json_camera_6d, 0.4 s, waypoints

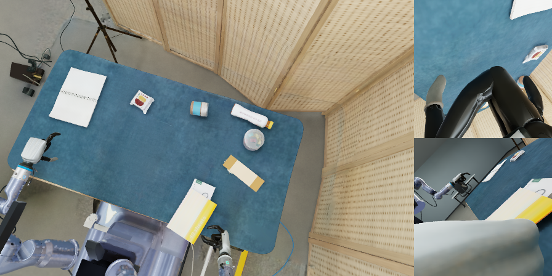R -6 414 1212, -82 -50 26, 48 -36 80, 52, tips -15 91 121, -29 132 141, -29 80 83, -46 75 78, -61 73 66. L -684 39 1268, 62 -3 79, 23 -95 -21, 105, tips 19 66 138, 31 158 141, 31 75 86, 43 76 68, 56 77 54. Camera 1385, 0 -25 -97
{"right": {"position": [-0.006, 0.414, 1.212], "rotation": [0.309, -0.785, -0.536, 0.477, -0.360, 0.802], "gripper": 0.052, "thumb": [-0.015, 0.091, 0.121], "index": [-0.029, 0.132, 0.141], "middle": [-0.029, 0.080, 0.083], "ring": [-0.046, 0.075, 0.078], "little": [-0.061, 0.073, 0.066]}, "left": {"position": [-0.684, 0.039, 1.268], "rotation": [-0.755, -0.306, 0.580, 0.227, -0.952, -0.207], "gripper": 0.105, "thumb": [0.019, 0.066, 0.138], "index": [0.031, 0.158, 0.141], "middle": [0.031, 0.075, 0.086], "ring": [0.043, 0.076, 0.068], "little": [0.056, 0.077, 0.054]}}

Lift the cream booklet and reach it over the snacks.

{"right": {"position": [-0.002, 0.457, 1.205], "rotation": [0.695, -0.597, -0.401, 0.355, -0.200, 0.913], "gripper": 0.050, "thumb": [-0.015, 0.090, 0.122], "index": [-0.029, 0.132, 0.141], "middle": [-0.029, 0.080, 0.083], "ring": [-0.046, 0.075, 0.078], "little": [-0.061, 0.073, 0.066]}, "left": {"position": [-0.684, 0.039, 1.268], "rotation": [-0.755, -0.306, 0.580, 0.226, -0.952, -0.207], "gripper": 0.105, "thumb": [0.019, 0.066, 0.138], "index": [0.031, 0.158, 0.141], "middle": [0.031, 0.075, 0.086], "ring": [0.043, 0.076, 0.068], "little": [0.056, 0.077, 0.054]}}
